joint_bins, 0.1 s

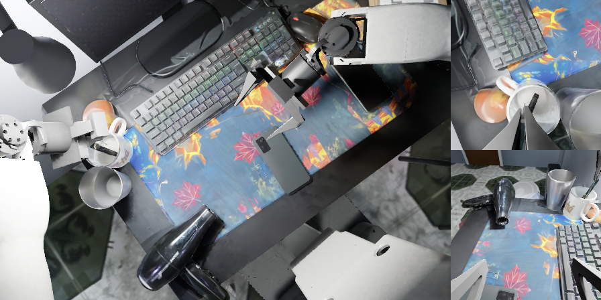R joints -28 -61 59 109 -38 -3 43, 431 -76 193, -1 91 -42, 100 1 0, 89. L joints 58 43 -70 -75 2 -4 81, 624 188 161, -19 -36 -91, -87 48 0, 4. Camera 387 44 904, 5 -5 -100, -67 -74 0

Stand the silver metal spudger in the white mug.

128 128 128 128 128 128 128 255 129 128 125 129 129 128 126 0
